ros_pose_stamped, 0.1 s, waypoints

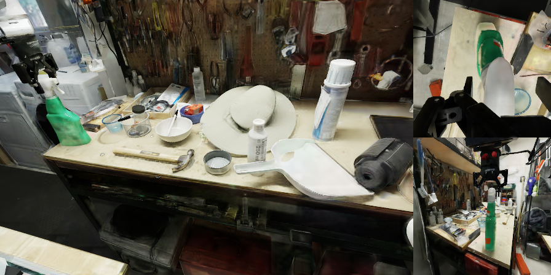R 470 123 230, 1 1 -100, 97 24 1, 75. Camera -18 -612 441, 78 28 -57, 28 -96 -8
pose: {position: {x: 0.4696, y: 0.1233, z: 0.2297}, orientation: {x: 0.617, y: 0.787, z: 0.006, w: 0.001}}
gripper: {position: 0.0752}

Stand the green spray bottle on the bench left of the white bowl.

pose: {position: {x: 0.4687, y: 0.1217, z: 0.2618}, orientation: {x: 0.616, y: 0.788, z: 0.000, w: 0.001}}
gripper: {position: 0.0878}
